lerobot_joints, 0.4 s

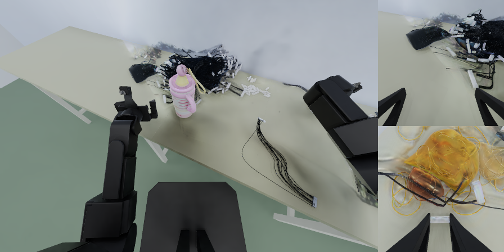R joints -33 42 27 -72 -38 -82 73, 549 -549 14, 11 -46 -88, -97 -24 0, 27. L joints -2 -4 0 112 6 1 -40, 558 218 61, 94 -1 -34, -1 -100 3, 99. Torso joints 115. Base. Camera 218 24 446, 50 0 -86, -1 -100 0
{"right_j1.pos": -32.9, "right_j2.pos": 42.4, "right_j3.pos": 26.9, "right_j4.pos": -72.1, "right_j5.pos": -37.5, "right_j6.pos": -82.4, "right_j7.pos": 72.7, "right_grip.pos": 27, "left_j1.pos": -1.8, "left_j2.pos": -4.0, "left_j3.pos": 0.5, "left_j4.pos": 112.3, "left_j5.pos": 5.5, "left_j6.pos": 1.3, "left_j7.pos": -40.3, "left_grip.pos": 99, "t1.pos": 115.1, "forward.pos": 0.0, "left.pos": 0.0, "turn_left.pos": 0.0}

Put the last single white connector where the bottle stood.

{"right_j1.pos": -37.9, "right_j2.pos": 44.4, "right_j3.pos": 35.0, "right_j4.pos": -74.3, "right_j5.pos": -35.6, "right_j6.pos": -84.8, "right_j7.pos": 77.7, "right_grip.pos": 25, "left_j1.pos": -1.8, "left_j2.pos": -4.0, "left_j3.pos": 0.5, "left_j4.pos": 112.3, "left_j5.pos": 5.5, "left_j6.pos": 1.3, "left_j7.pos": -40.3, "left_grip.pos": 99, "t1.pos": 115.1, "forward.pos": 0.0, "left.pos": 0.0, "turn_left.pos": 0.0}
